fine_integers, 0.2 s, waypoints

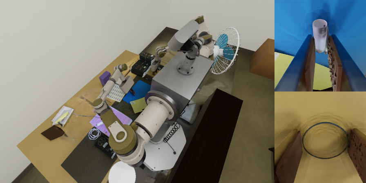R 360 -435 12, -1 0 -100, -8 100 0, 45. L 356 -54 33, -45 -12 -88, 17 -98 5, 12. Camera -71 421 951, 37 -46 -81, -78 -62 0
35963,-43511,1198,1248,-31312,58,4526,35591,-5360,3265,29539,2296,-7223,1187

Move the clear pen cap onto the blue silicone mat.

35963,-43511,1198,1248,-31312,58,3435,35532,-5618,2386,29553,2215,-7255,513
